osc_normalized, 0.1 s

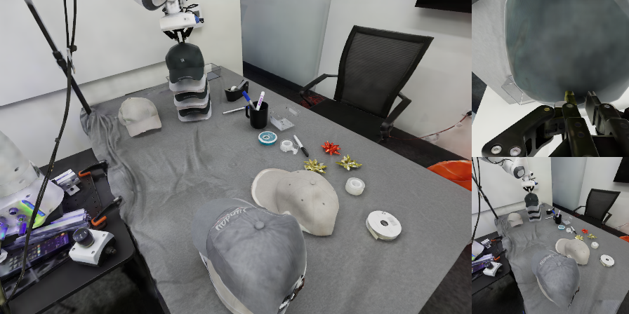R 705 362 312, 21 41 -89, -91 42 -2, 17. Camera 265 -715 617, 40 63 -67, 81 -58 -6

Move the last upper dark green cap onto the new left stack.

[0.000, 0.003, 0.002, 0.000, 0.000, 0.000, 1.00]
